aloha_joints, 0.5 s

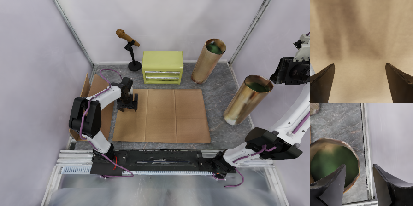R joints -37 96 128 -75 -24 -28, 334 -483 373, 78 -6 -62, 0 -100 9, 45. L joints -13 99 64 -45 -3 -17, 299 235 37, 17 1 -98, 8 -100 1, 79. Camera -98 6 853, 49 7 -87, 8 -100 -3
[-0.229, 1.730, 1.123, -0.790, -0.051, -0.293, 0.94, -0.650, 1.676, 2.229, -1.308, -0.427, -0.491, 0.53]

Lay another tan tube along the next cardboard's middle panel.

[-0.218, 1.768, 1.110, -0.747, -0.052, -0.263, 0.94, -0.601, 1.674, 2.088, -1.273, -0.324, -0.496, 0.52]
